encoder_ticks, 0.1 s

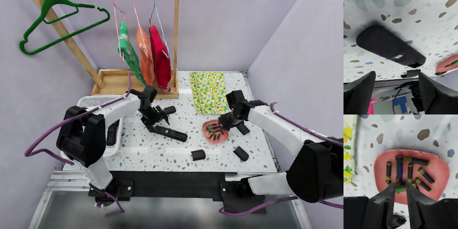R joints 9 93 61 -46 12 79, 309 -249 66, 21 -16 -96, -93 -34 -15, 16. L joints -24 111 77 -50 20 -62, 293 80 63, -7 -36 -93, 61 -75 25, 71. Camera 29 26 703, 47 0 -88, 1 -100 0
2155,3105,2737,1520,2181,2949,16,1780,3314,2927,1475,2281,1347,71

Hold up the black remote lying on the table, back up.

2155,3105,2737,1520,2181,2949,15,1749,3328,2987,1462,2299,1775,72
